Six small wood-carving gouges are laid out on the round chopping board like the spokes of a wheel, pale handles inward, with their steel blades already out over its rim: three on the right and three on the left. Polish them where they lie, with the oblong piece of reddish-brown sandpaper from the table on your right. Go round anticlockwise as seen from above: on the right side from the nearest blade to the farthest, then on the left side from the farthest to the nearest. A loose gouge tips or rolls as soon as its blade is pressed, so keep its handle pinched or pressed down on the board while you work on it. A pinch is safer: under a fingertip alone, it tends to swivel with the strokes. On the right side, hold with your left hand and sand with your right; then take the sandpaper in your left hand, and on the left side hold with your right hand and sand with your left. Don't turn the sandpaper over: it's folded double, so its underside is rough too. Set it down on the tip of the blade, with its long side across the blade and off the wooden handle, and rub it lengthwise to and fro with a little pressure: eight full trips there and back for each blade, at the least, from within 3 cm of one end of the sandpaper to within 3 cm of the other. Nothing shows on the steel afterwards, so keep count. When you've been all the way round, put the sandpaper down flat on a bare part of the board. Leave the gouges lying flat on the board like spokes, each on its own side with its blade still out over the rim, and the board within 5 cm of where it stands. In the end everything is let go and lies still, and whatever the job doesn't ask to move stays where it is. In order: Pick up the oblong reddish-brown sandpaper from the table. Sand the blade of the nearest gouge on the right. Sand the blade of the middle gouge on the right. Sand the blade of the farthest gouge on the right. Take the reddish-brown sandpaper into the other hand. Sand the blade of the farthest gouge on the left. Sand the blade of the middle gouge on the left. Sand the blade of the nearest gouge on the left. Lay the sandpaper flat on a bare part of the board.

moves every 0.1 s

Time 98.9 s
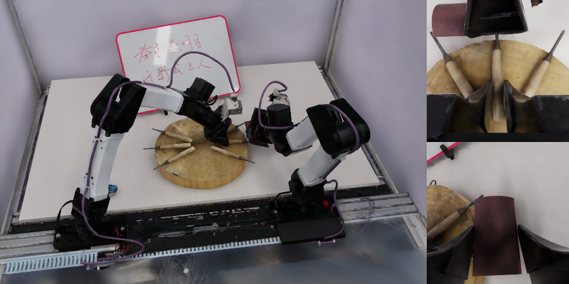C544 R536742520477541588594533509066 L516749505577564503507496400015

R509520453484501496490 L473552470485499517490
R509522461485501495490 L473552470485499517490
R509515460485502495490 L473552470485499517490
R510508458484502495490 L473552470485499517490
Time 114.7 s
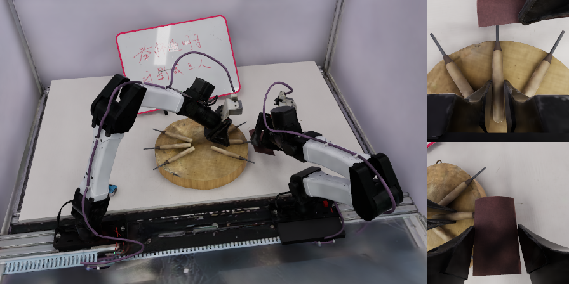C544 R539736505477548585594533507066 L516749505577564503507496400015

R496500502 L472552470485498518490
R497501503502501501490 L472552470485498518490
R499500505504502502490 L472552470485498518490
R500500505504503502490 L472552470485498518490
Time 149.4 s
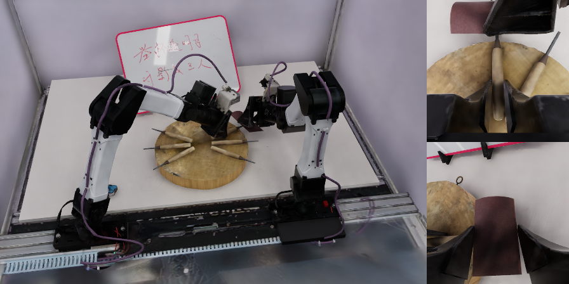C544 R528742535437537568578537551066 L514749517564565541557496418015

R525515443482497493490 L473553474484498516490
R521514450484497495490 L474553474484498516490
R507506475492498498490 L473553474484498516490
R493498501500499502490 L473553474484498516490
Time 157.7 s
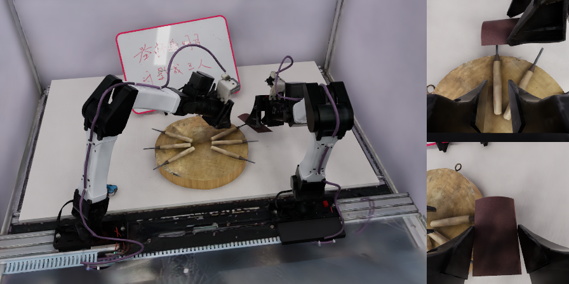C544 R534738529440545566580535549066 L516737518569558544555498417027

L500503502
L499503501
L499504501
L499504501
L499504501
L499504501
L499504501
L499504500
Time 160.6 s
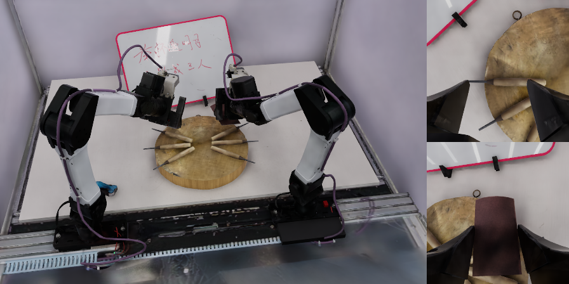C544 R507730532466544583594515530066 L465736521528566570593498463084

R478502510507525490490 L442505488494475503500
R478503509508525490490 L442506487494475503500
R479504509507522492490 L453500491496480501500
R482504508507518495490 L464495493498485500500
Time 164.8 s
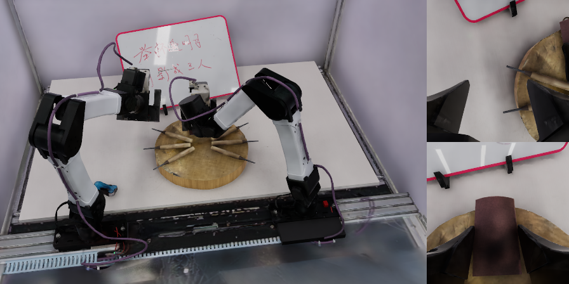C544 R487743535492538592600500509066 L447733521508566574600498491084

R503507497
R501503499
hold
hold
R498497501500499500508
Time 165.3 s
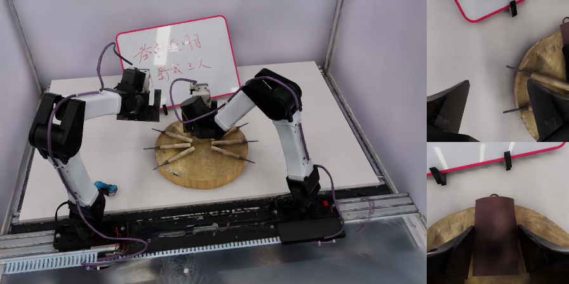C544 R488744535492538592600499509066 L447733521508566574600498491084

R498492502
R498496500500500500514
R499501499499499500500
R498501499499499500509
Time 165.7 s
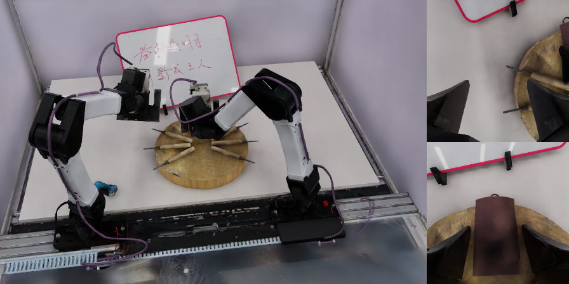C544 R487744535491538592600499510079 L447733521508566574600498491084

hold
hold
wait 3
R500488500500501499506
R501475501501501499506
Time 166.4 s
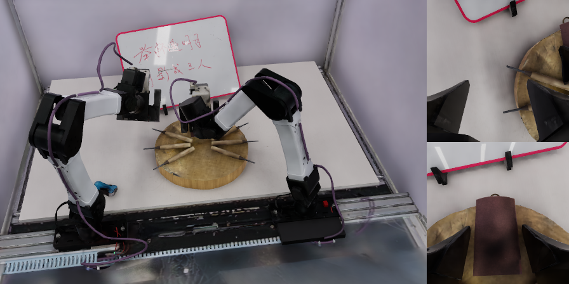C544 R487744535491539592600499510081 L447733521508566574600498491084

R502469502500501498505
R503463503500500499500
R507458502501500500500 L513496507503499499500
R511457500502499501500 L526493514505497499500
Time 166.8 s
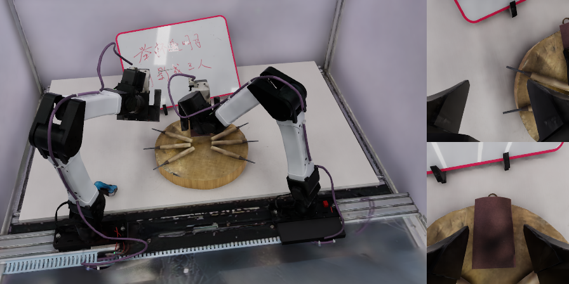C544 R488739533492542591599496511084 L447733522508566575600498492084

R513461500 L530492518506497498500
R521465500502499501500 L537490517509495498500
R529471499501498500500 L535490514511493498500
R537480496498494498500 L537492512511491499500
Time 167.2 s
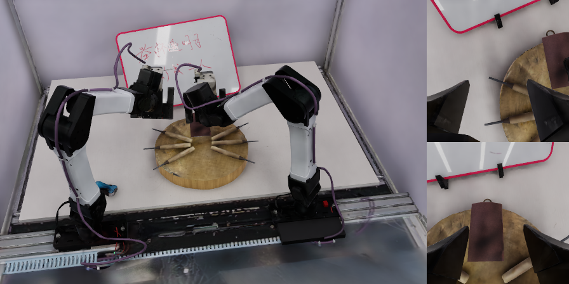C544 R494732533490541590599497513084 L458733526507562578600498493084

R539483494496491498500 L539493512511491499500
R538487493493486497500 L538493512511490498500
R537491491491483497500 L536493511512490498500
R537494490490480496500 L536494511512490499500
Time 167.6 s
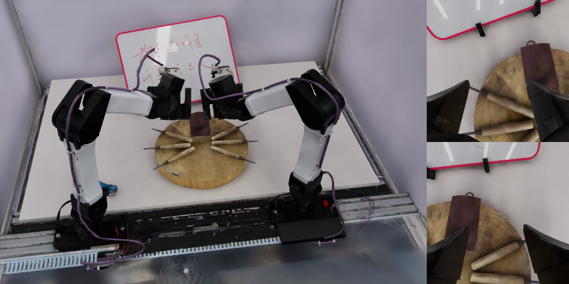C544 R507729532482548586597497522084 L471734529503556583600498498084

R537497488490479496500 L536494511512490499500
R535498487490479496500 L537495510511490499500
R533498487491478497500 L536495509511490499500
R530495489492479497500 L535497508510491499500
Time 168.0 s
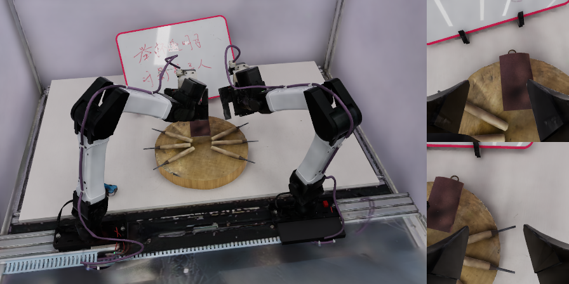C544 R520728530471557577593498536084 L484735532499548588600498503084

R526493490494480498500 L531498507509492499500
R519492491496482498500 L524499505507494499500
R514493494497486499500 L513501502504495500500
R510492498499490500500 L506502501503496500500
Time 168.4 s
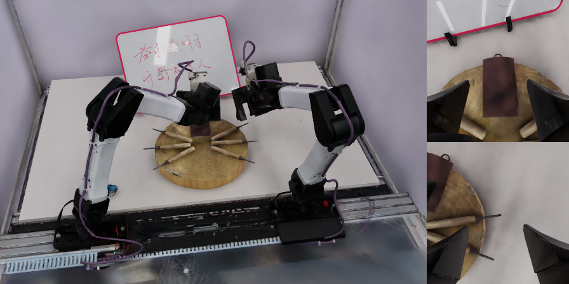C544 R529730528464564568588499547084 L491737534496544590600497506084

R509491502501493501500 L503502500501496501500
R508489504502495501500 L503503499501497501500
R507488506503497501500 L503503498
R506488506503498501500 L502504496500498502500
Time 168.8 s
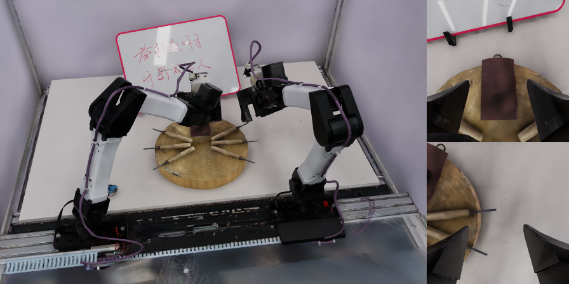C544 R532731527462566565587501550084 L492738535495544590600497507084

R506488507503498501500 L502505496
R507488507503498501500 L502505496499499503500
R505488507503498501500 L502504496
R502487507504498501500 L502502496
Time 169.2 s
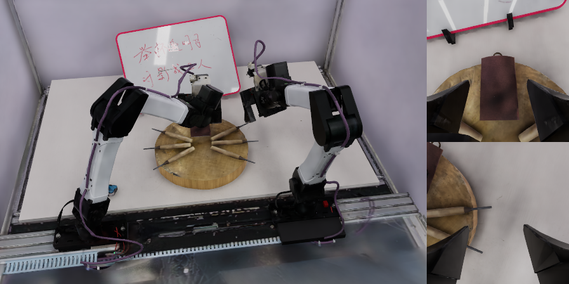C544 R534732527462567564587501550084 L492740535494545589600498508084

R499486507504498501500 L502500496
R499486508505499501500 L502500496
R499486508504499501500 L502500496
R499486508505499501500 L502500496
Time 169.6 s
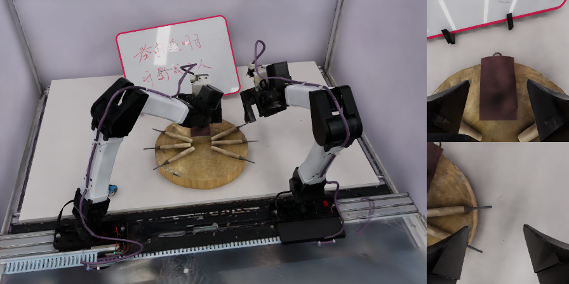C544 R534731528462567564586501550084 L492740535494545589600498508084

R499486508504499501500 L501500496
R499490505503499501500 L499501497
R499493503 L497502498
R500497501 L497502499
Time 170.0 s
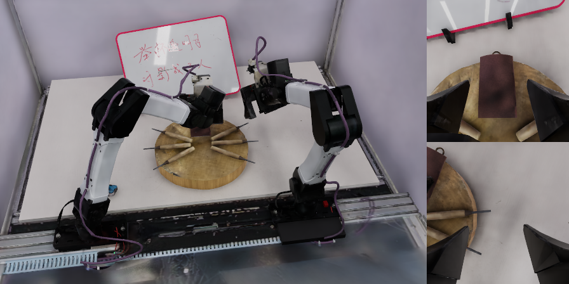C544 R534729529461565565586501551084 L493740534493544589600499508084

L498501500
hold
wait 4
L497506503
L495511504499501501500
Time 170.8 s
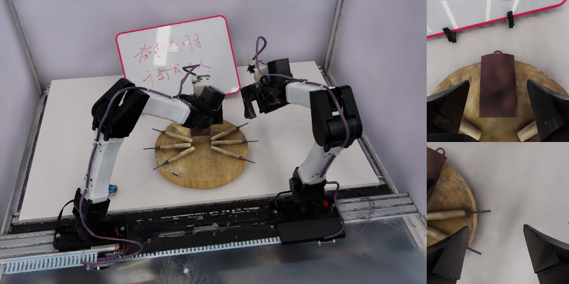C544 R534729529460565565586501551084 L492740534492545589600500508084

L493514505
L495513504
L499510503
L502510502501501499500
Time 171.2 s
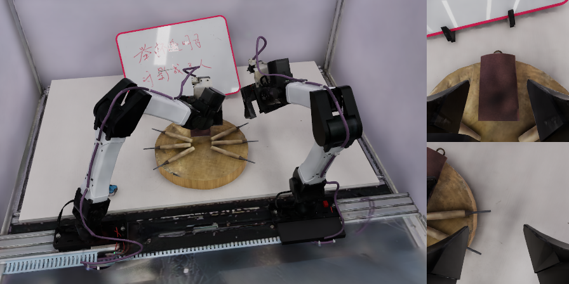C544 R534728529460565565586501551084 L492742535492545589600500509084

L503509500
L502510500
L500509501
L499509501
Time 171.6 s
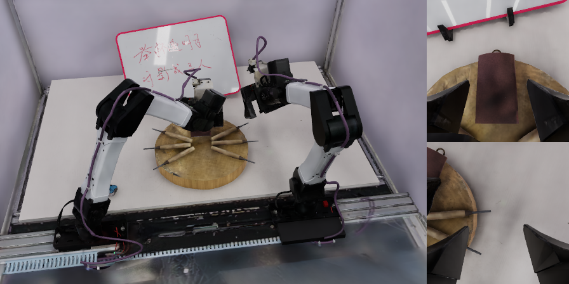C544 R534728529460565565586501551084 L493744535492545589600500509084

L498510500
L497510499
L497509499
L497508498
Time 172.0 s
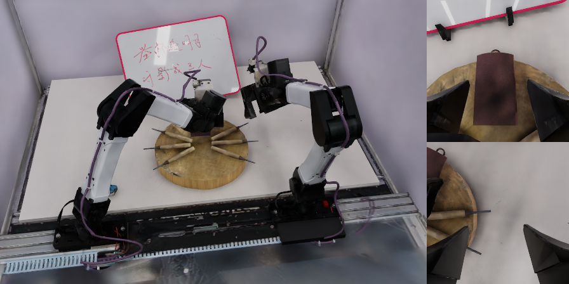C544 R534728529460565565586501551084 L493745535492544589600499509084

L497508498
L496507498
L496507498
L496507498
L497506498
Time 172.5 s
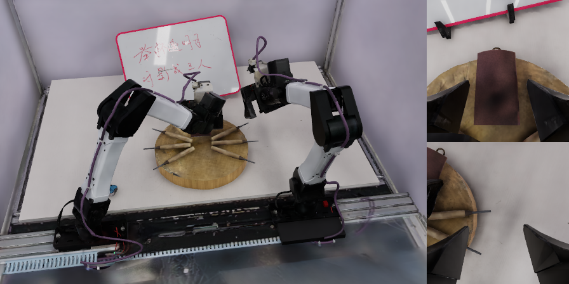C544 R534728529460565565586501551084 L492747535492544589600500509084

L499502500
hold
hold
hold
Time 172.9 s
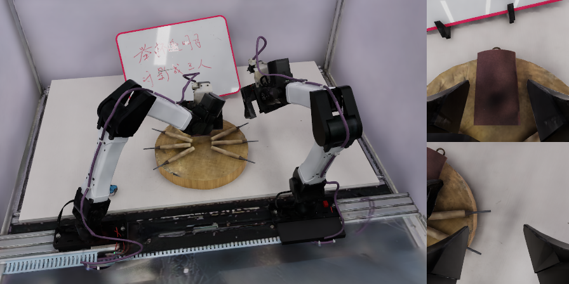C544 R534728529460565565586501551084 L492747535493544590600499509084

hold
hold
L500510498
L500519497499500501500
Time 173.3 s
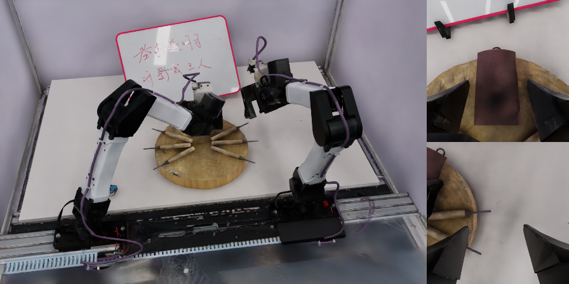C544 R534728529460565565586501551084 L492747535493544590600499509084

L500518497
L500513498
L497513497497500502500
L496513496497500503500
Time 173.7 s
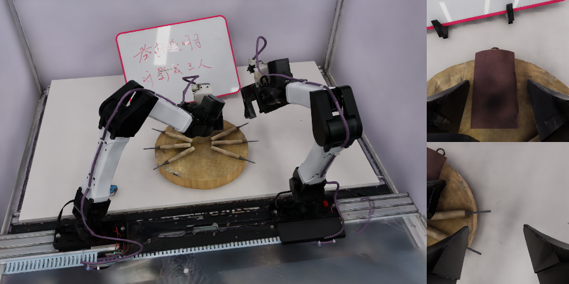C544 R534728529460565565586501551084 L493748536493542590600497509084

L496513496497500503500
L496513495497500503462
L496513496496500503462
L496513495496500503473
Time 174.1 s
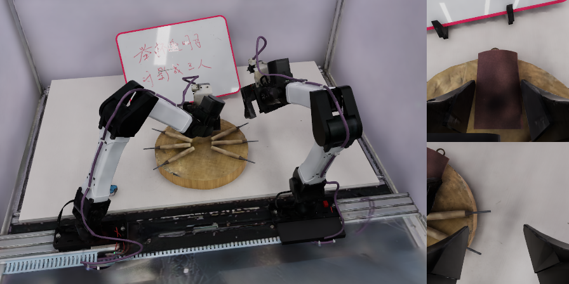C544 R534728529460565565586501551084 L493748536493542591600497509066

L496512495496500503481
L496512495496500503481
L496512495496500503481
L496497497497500503490
L497482498497501502490
L497472499498501502490
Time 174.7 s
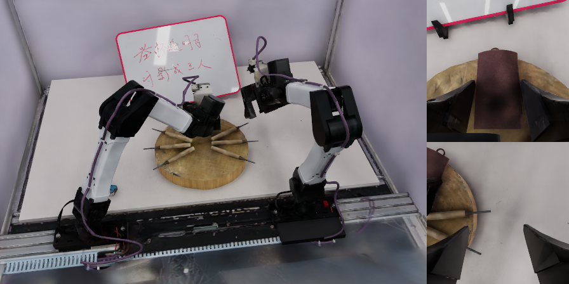C544 R534728529460565565586501551084 L493748536493542590600498509066

R486499500502503501460 L496468497497501502490
R472498500503505501460 L494465495497502502490
R460499495503498501460 L495454498500504498490
R454502490502490501482 L497443501504507493490
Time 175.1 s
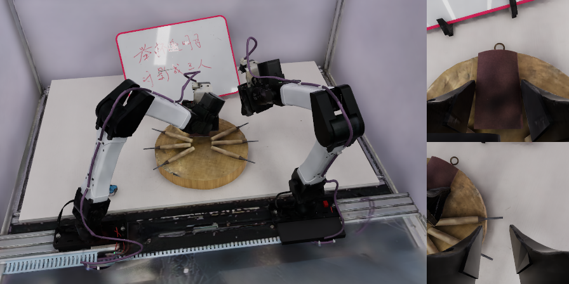C544 R525726528457561566584500554037 L491746533493547588600503506066

R469505493500490500487 L498442505507506491490
R469508493499489499500 L491442504509511486490
R465509492498488498500 L486444503511516482490
R456507490499484499500 L478450499511520481490
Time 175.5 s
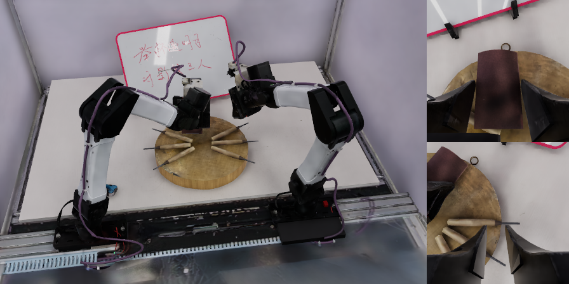C544 R516728525451562561578501562028 L484742530503549587600498498066

R451503490500482499500 L477447501512521479490
R453502491501482500500 L482444502514522478490
R452502491501482500500 L484445500514523478490
R452503489501482499500 L484447498514524478490
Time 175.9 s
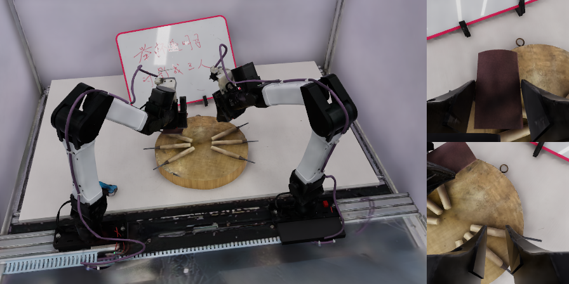C544 R503729521442562552567501574028 L471739527522548585597483484066

R452504489500481499500 L483449497514525479490
R452504488500481499500 L482449496515525480490
R453505487500481499500 L482449495515525481490
R454506488500482499500 L481454494514523483490
